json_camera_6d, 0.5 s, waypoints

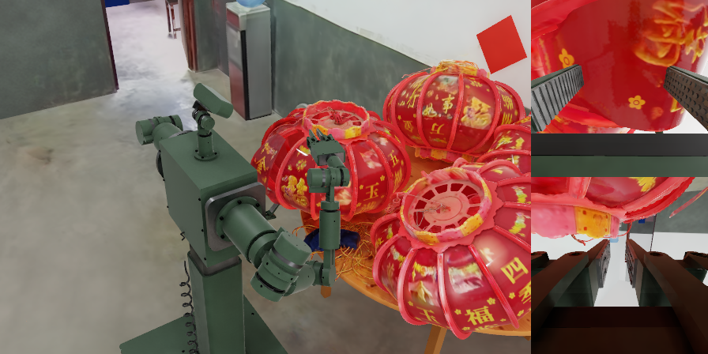R 176 -156 1764, -17 -46 87, -98 13 -12, 19. L 32 70 1987, 61 -78 -17, -67 -39 -63, 85. Base. Head 0 34. Camera 1298, 0 -83 -56
{"right": {"position": [0.176, -0.156, 1.764], "rotation": [0.061, 0.878, 0.475, -0.984, 0.131, -0.117], "gripper": 0.019}, "left": {"position": [0.032, 0.070, 1.987], "rotation": [-0.426, -0.493, 0.758, -0.672, -0.388, -0.630], "gripper": 0.085}, "base": [0.000, 0.000, 0.000], "head": [0.000, 0.588]}

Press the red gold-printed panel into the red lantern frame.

{"right": {"position": [0.196, -0.174, 1.769], "rotation": [0.043, 0.876, 0.480, -0.991, 0.097, -0.088], "gripper": 0.020}, "left": {"position": [0.032, 0.070, 1.987], "rotation": [-0.426, -0.493, 0.758, -0.672, -0.389, -0.630], "gripper": 0.085}, "base": [0.000, 0.000, 0.000], "head": [0.000, 0.588]}
